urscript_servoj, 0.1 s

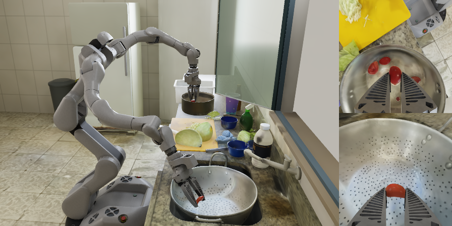R joints -29 -52 -8 -66 72 -49 -27, 612 -640 96, 52 -32 -79, -52 -86 1, 49. L joints -73 49 145 -80 -22 -14 -63, 553 346 257, 4 -4 -100, -87 49 -5, 28. Camera 604 -1763 920, -10 93 -34, 99 11 0
servoj([-0.5058, -0.9129, -0.1443, -1.1535, 1.2591, -0.8510, -0.4715]) # right
rq_move(152) # right
servoj([-1.2704, 0.8598, 2.5387, -1.3943, -0.3926, -0.2412, -1.1067]) # left
rq_move(195) # left

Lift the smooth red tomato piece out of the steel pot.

servoj([-0.4123, -0.8801, -0.2178, -1.0074, 1.1815, -0.7929, -0.3859]) # right
servoj([-1.2905, 0.8786, 2.5272, -1.3802, -0.4262, -0.2507, -1.1336]) # left
